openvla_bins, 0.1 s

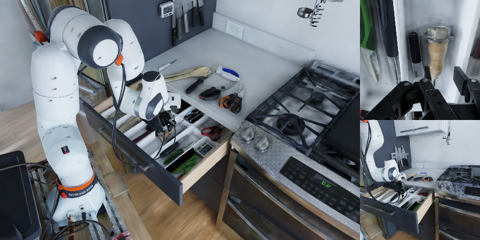R -61 31 1310, 13 57 81, -70 -53 48, 37. Camera 873, 0 -71 -71

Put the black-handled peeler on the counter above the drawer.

136 138 121 129 118 136 85
